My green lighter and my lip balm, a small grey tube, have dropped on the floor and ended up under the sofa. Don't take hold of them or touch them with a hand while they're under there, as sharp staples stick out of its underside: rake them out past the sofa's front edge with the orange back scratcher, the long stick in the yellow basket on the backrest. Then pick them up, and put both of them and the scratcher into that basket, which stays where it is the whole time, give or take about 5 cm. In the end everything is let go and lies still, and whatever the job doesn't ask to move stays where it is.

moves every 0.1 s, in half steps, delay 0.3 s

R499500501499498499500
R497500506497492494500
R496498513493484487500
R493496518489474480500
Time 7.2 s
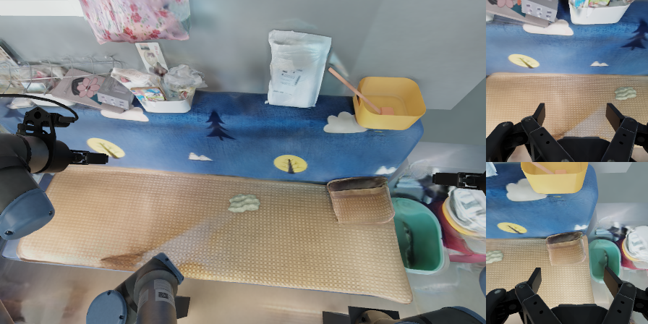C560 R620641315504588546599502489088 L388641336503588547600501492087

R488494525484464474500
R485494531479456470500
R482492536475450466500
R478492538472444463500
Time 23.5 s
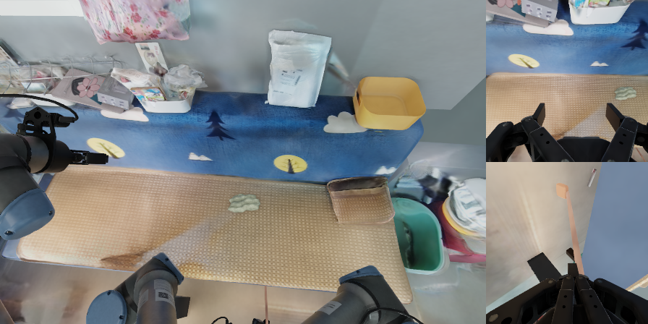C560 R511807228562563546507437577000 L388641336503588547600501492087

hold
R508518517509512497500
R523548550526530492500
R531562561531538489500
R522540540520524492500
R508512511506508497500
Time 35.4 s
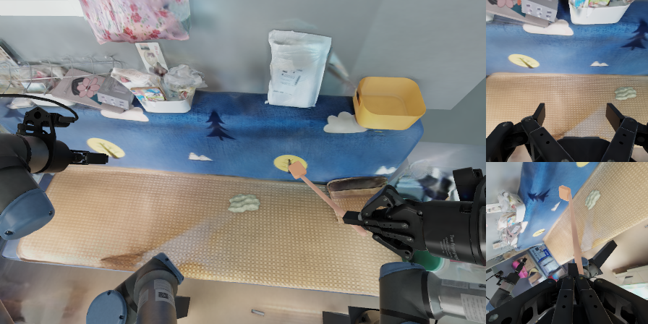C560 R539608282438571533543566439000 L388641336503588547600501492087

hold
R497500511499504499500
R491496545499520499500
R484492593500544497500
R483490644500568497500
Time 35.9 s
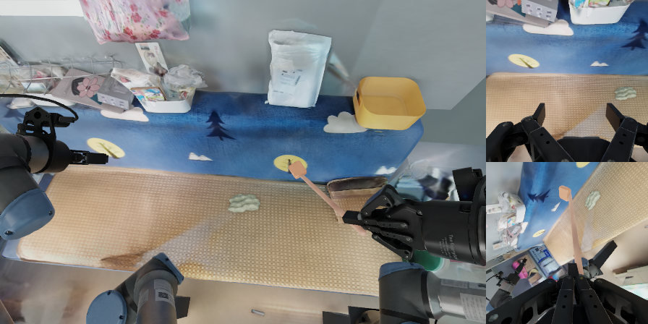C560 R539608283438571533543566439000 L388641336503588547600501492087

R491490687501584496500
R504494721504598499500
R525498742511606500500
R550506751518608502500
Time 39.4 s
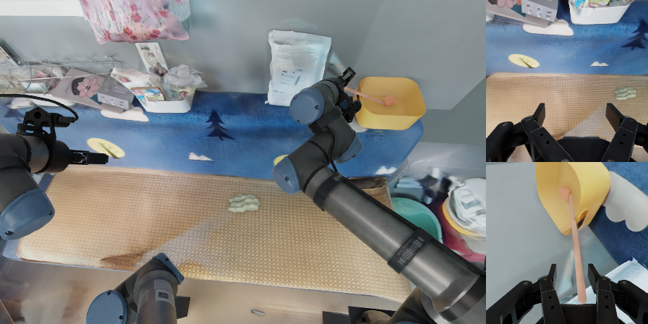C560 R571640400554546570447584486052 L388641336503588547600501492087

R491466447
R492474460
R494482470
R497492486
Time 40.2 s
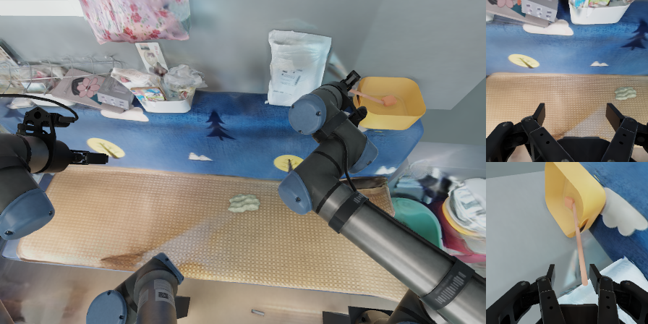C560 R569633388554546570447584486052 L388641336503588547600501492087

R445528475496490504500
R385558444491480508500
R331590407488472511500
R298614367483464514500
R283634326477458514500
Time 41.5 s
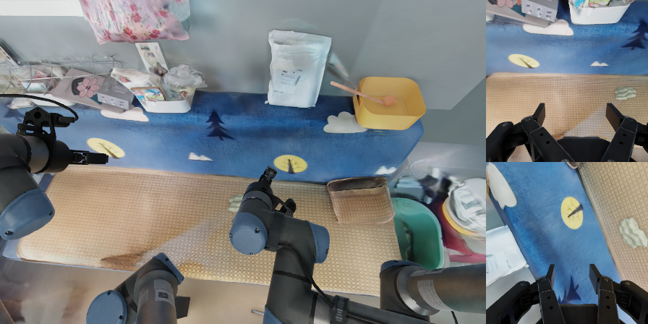C560 R507674333516568571453569445052 L388641336503588547600501492087

R486590333483476494500
R496614291480470491500
R515590333485478493500
R522566379489484494500
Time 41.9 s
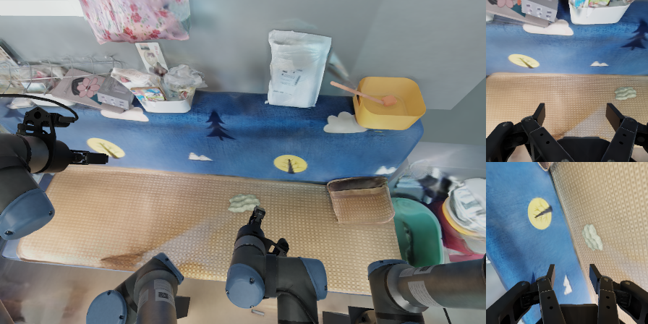C560 R498691301506576564463561430052 L388641336503588547600501492087

R518540427493490496500
R509518469
R503504492
hold
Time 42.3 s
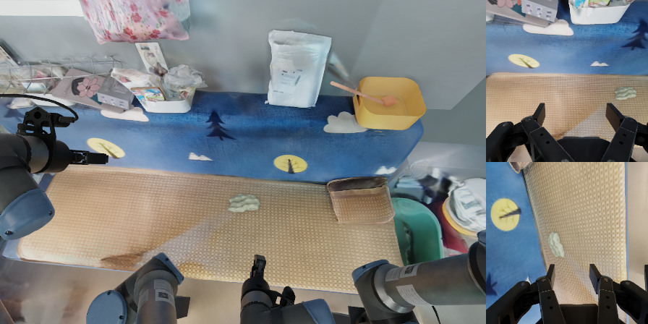C560 R499707272501582557476556420052 L388641336503588547600501492087

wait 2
R496504499
R486516491497502500500
R471536481494502500500
R455558471492502500500
R443580463489502500500
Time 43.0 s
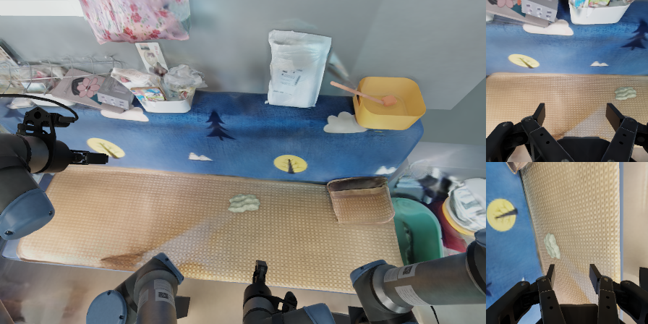C560 R500709269501582557478555420052 L388641336503588547600501492087

R433600456486502500500
R429622449484502501500
R429642446483502500500
R433660442482502501500
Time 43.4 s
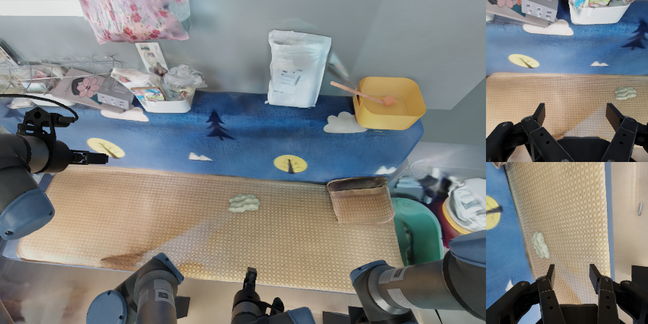C560 R492720264501586552477550417052 L388641336503588547600501492087

R438676441480502500500
R450690442479502501500
R463702444477500500500
R483710447477502500500
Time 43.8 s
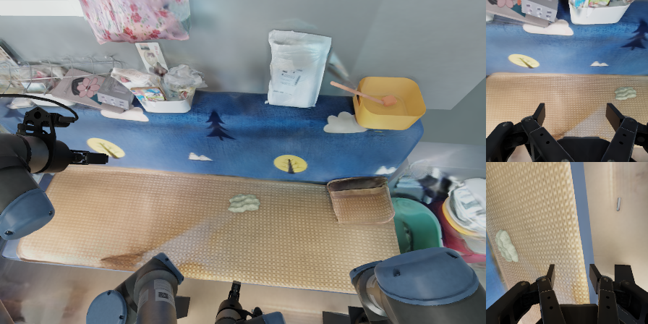C560 R479746254502591542475541412052 L388641336503588547600501492087

R500712450477500500500
R519706457479502501500
R536700463479500501500
R552690467480502500500
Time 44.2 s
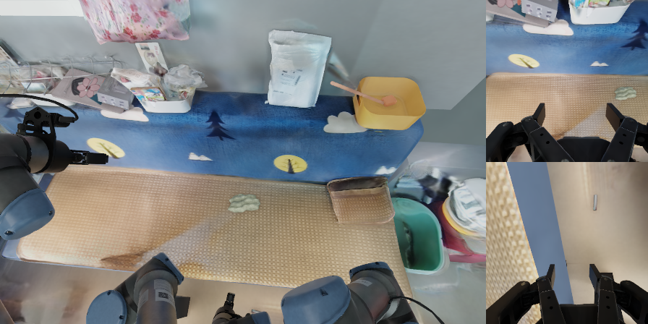C560 R473783243502596528474528407052 L388641336503588547600501492087

R563676473480500500500
R573660477482500501500
R578640483483500502500
R579620487484500501500
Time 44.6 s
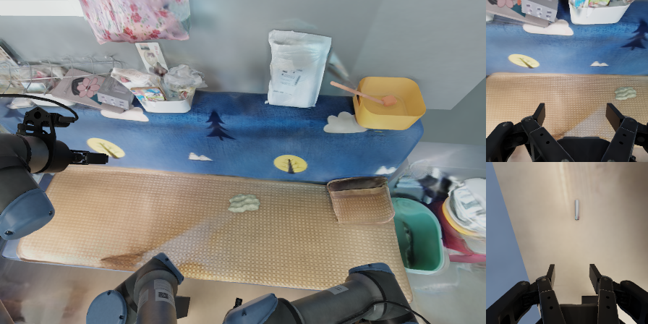C560 R479819236501599515474515405052 L388641336503588547600501492087

R574596490487500498500
R564576494490500498500
R548554495493500501500
R531532498
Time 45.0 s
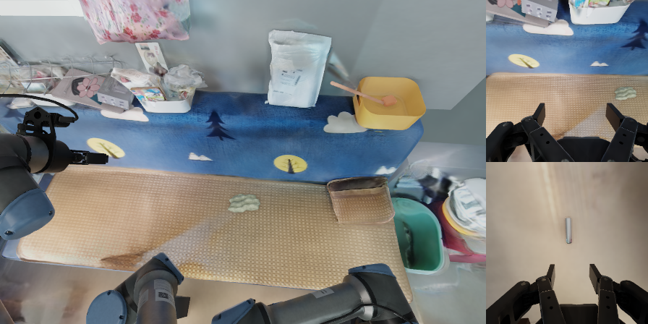C560 R493844233500600505474504404052 L388641336503588547600501492087

R516514499
R506504500
hold
hold
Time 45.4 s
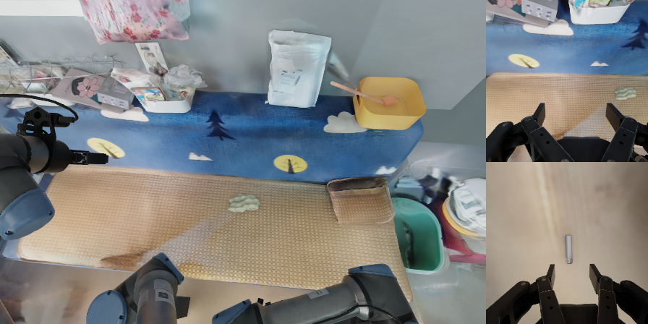C560 R500853232500600500474500404052 L388641336503588547600501492087

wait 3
L504496507501504501500
L518488524503518506500
L540474553507538513500
L568462582511558520500
L598452605516572526500
L633448622522586529500
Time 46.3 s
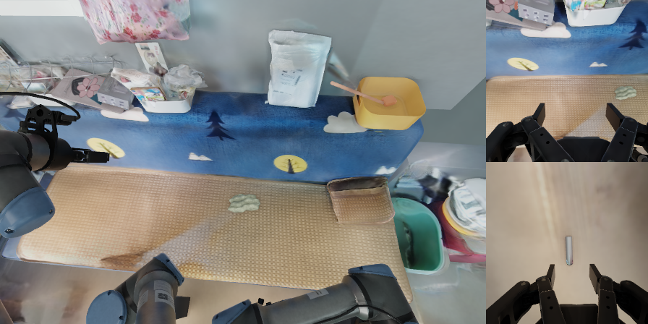C560 R501853232500600500474500404052 L390640339504588548599503485087

L671450627526594530500
L708454622529600530500
L744458607532602530500
L767466585536600529500
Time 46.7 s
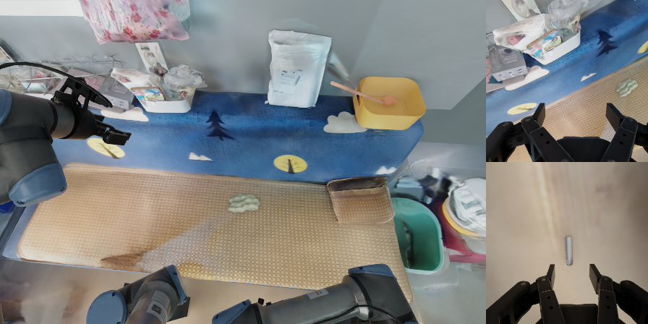C560 R501853232500600500474500404052 L409631358514583553580522444087

L782474557538596525500
L778484527536588521500
L760488500534578518500
L727494482529566513500
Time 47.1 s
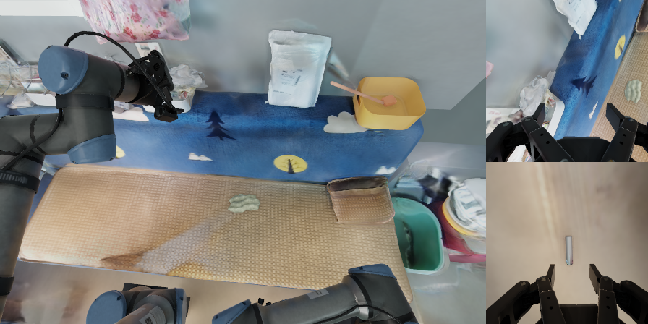C560 R501853232500600500474500404052 L460623377537575555519552416087

L676498475522548509500
L609500481514530506500
L548500490507512502500
L510500499
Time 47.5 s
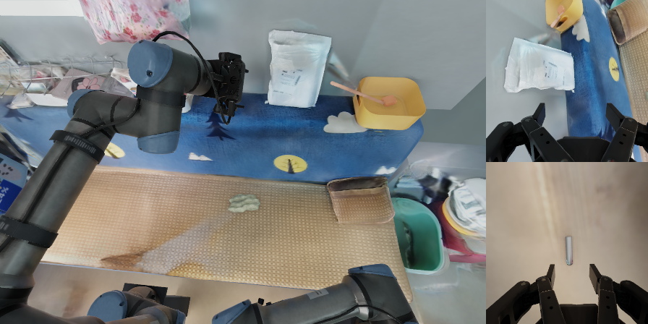C560 R501853232500600500474500404052 L499622377552570549481566427087

hold
hold
hold
L521502510507504504500
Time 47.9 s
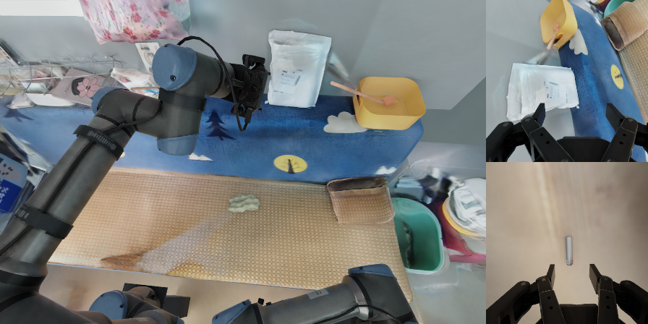C560 R501853232500600500474500404052 L509622375555568548474568432087

L580508537525516515500
L664518561548530526500
L735532563563538531500
L764544538567536530500
L743548505560530522500
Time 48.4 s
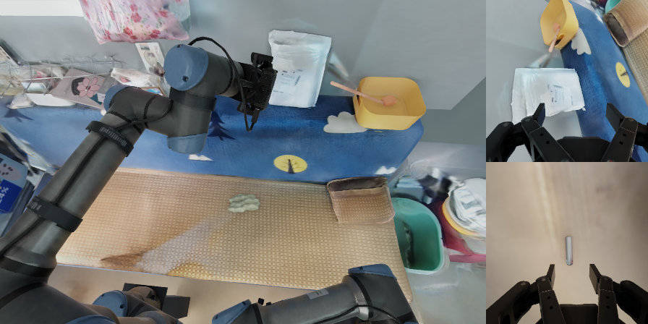C560 R501853232500600500474500404052 L517622379554567551467573440087

L669538488542518515500
L579522487518508507500
L520508495
hold
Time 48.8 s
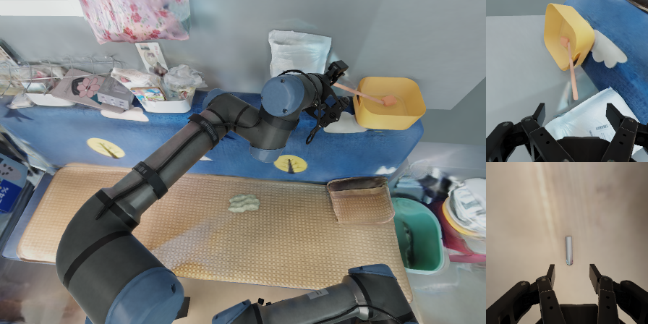C560 R501853232500600500474500404052 L564630384557552564444581484087

hold
hold
L516520537
L540560605501504501500
